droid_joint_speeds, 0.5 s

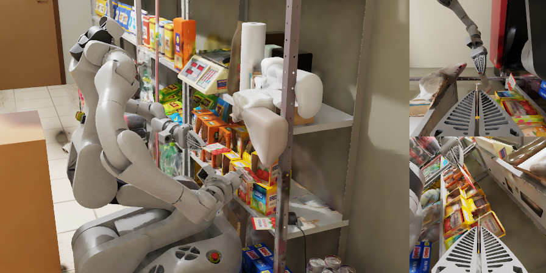R joints -114 -62 5 -92 -20 50 -13, 397 -223 192, 69 71 -14, 48 -30 83, 4. L joints 79 50 15 -93 77 -59 37, 353 28 216, 22 -98 0, 0 0 -100, 4. Camera -303 -1646 915, 35 87 -34, 93 -37 0

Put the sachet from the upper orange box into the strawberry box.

[0.00, 0.00, 0.00, 0.00, 0.00, 0.00, 0.00, 0.98, -0.01, 0.01, 0.01, 0.00, -0.01, 0.01, 0.00, 0.98]
